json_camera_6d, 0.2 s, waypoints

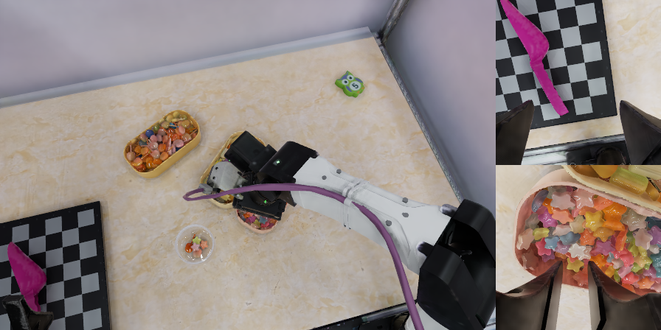R 45 94 704, -20 33 92, 23 -90 37, 24. L -357 237 486, -5 -29 96, 100 -8 3, 85. Camera 740, 1 -37 -93
{"right": {"position": [0.045, 0.094, 0.704], "rotation": [-0.951, -0.289, -0.108, 0.231, -0.899, 0.372], "gripper": 0.024}, "left": {"position": [-0.357, 0.237, 0.486], "rotation": [-0.063, -0.955, -0.290, 0.997, -0.076, 0.034], "gripper": 0.085}}

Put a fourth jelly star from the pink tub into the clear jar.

{"right": {"position": [0.044, 0.097, 0.714], "rotation": [-0.953, -0.290, -0.092, 0.236, -0.896, 0.376], "gripper": 0.024}, "left": {"position": [-0.357, 0.237, 0.486], "rotation": [-0.064, -0.955, -0.290, 0.997, -0.077, 0.032], "gripper": 0.086}}
